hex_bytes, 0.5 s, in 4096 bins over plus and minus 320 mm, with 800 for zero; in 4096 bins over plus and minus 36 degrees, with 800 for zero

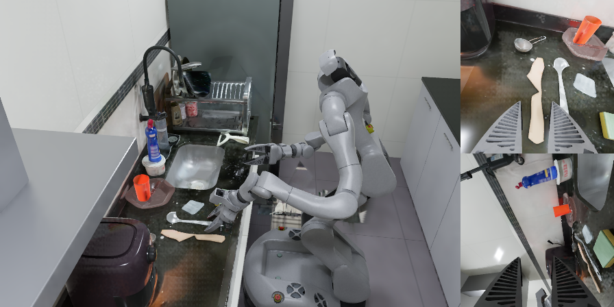R 81 1134 1637, -89 -18 -41, -7 97 -25, 59. L -88 1219 1260, -56 80 22, 13 -17 98, 54. Camera 1327, 0 56 83, 100 0 0

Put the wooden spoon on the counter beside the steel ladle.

80080080080080080080984F80C7528088038058AC
